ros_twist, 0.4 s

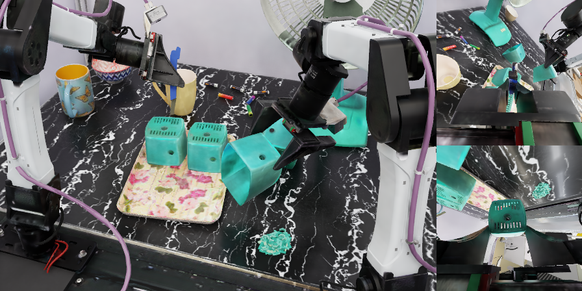R 239 -61 155, -17 35 -92, -65 -74 -17, 83. L 390 174 180, 34 -90 -26, -74 -43 51, 11. Camera -475 -183 714, 76 23 -61, 30 -95 0

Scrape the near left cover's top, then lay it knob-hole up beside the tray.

right_twist: {linear: {x: 0.064, y: -0.085, z: -0.047}, angular: {x: 0.19, y: 0.42, z: -0.49}}
right_gripper: {position: 0.042}
left_twist: {linear: {x: -0.002, y: 0.000, z: -0.002}, angular: {x: 0.00, y: 0.01, z: 0.00}}
left_gripper: {position: 0.000}
